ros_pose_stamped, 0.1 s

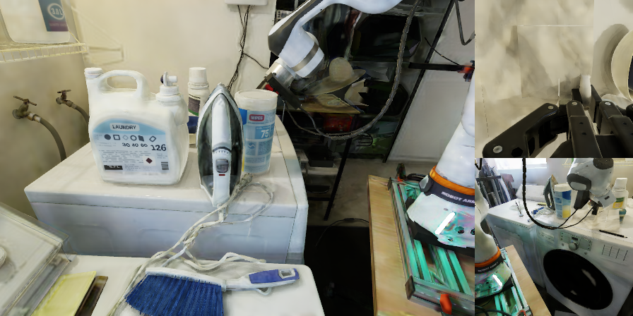R 629 -24 68, 47 41 -78, 64 45 62, 9. Camera 317 717 353, 36 -80 -48, -90 -43 4
pose: {position: {x: 0.6294, y: -0.0244, z: 0.0680}, orientation: {x: 0.425, y: 0.843, z: 0.305, w: 0.123}}
gripper: {position: 0.0087}

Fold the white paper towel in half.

pose: {position: {x: 0.6134, y: -0.0260, z: 0.0791}, orientation: {x: 0.399, y: 0.822, z: 0.372, w: 0.163}}
gripper: {position: 0.0000}
